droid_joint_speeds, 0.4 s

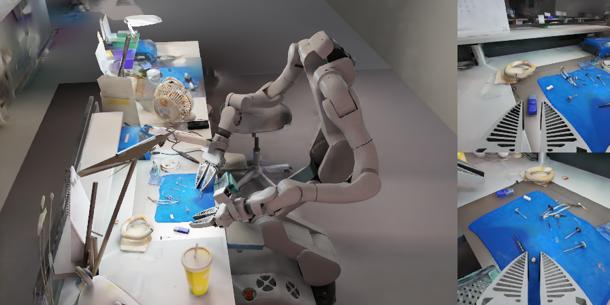R joints -58 -31 -36 -124 38 -70 -5, 481 37 20, 45 48 -75, 73 -69 0, 20. L joints 99 29 -20 -122 -20 36 -29, 513 302 70, 79 -34 -51, -39 -92 0, 33. Camera 516 1569 1246, -8 -82 -56, -99 10 0

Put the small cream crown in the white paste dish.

[0.01, 0.00, 0.00, 0.00, 0.02, -0.01, 0.00, 0.88, 0.00, 0.00, 0.00, 0.00, 0.00, 0.00, 0.00, 0.72]
